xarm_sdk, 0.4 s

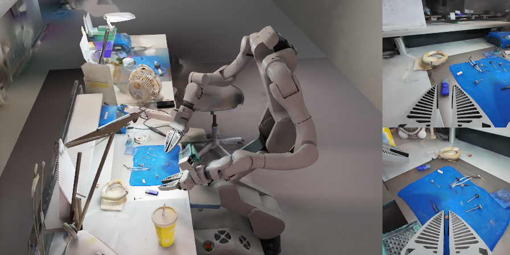R 477 27 53, 46 49 -74, 73 -69 -1, 8. L 513 302 71, 79 -34 -51, -39 -92 0, 33. Camera 516 1569 1246, -8 -82 -56, -99 10 0
right.set_servo_cartesian([477.5, 26.9, 52.9, -179.5, -42.5, 46.3])
right.set_gripper_position(58)
left.set_servo_cartesian([513.4, 301.8, 70.6, 179.8, -59.0, -23.0])
left.set_gripper_position(236)

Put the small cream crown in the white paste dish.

right.set_servo_cartesian([513.3, -29.7, 51.8, -180.0, -49.7, 45.2])
right.set_gripper_position(40)
left.set_servo_cartesian([513.4, 301.8, 70.6, 179.7, -59.0, -22.8])
left.set_gripper_position(242)
